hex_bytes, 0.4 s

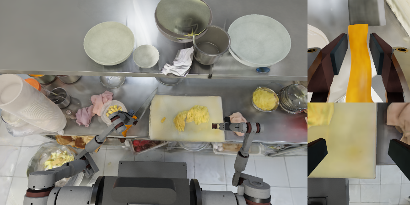R 387 1202 307, 1 97 26, 100 1 -6, 78. L -140 1218 360, 18 96 23, 79 0 -61, 30. Camera 1304, -1 93 36, 100 1 0

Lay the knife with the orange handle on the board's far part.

800800800800800800009AC29528A96747E9CC6FFE
